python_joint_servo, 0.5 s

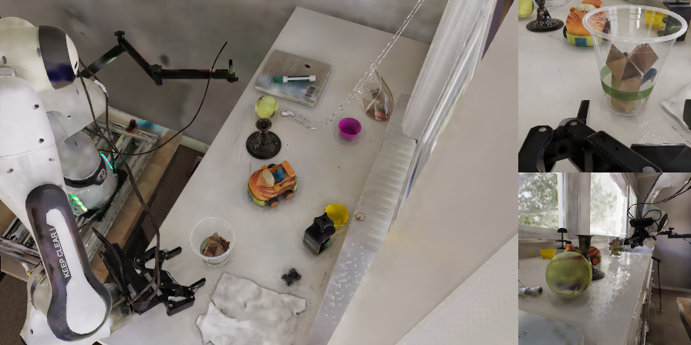R joints -28 10 -27 -131 64 89 34, 421 -187 48, 49 80 -34, 85 -52 0, 87. Camera 679 -485 1009, -18 50 -85, 94 33 0
arm.servo_j([-0.486, 0.179, -0.468, -2.293, 1.111, 1.547, 0.599])
arm.gripper.move(0.087)

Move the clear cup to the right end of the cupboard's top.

arm.servo_j([-0.456, 0.140, -0.419, -2.343, 1.155, 1.617, 0.617])
